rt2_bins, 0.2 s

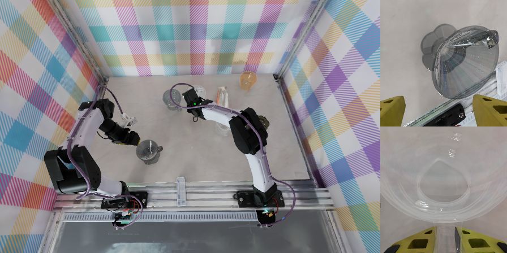R 486 -27 57, 69 1 -72, -6 -100 -7, 14. L 226 272 127, -10 -39 -92, -25 -88 40, 59. Camera -108 1 854, 50 1 -87, -1 -100 -1

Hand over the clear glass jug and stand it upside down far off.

0 128 128 129 128 128 128 255 128 128 128 128 129 128 95
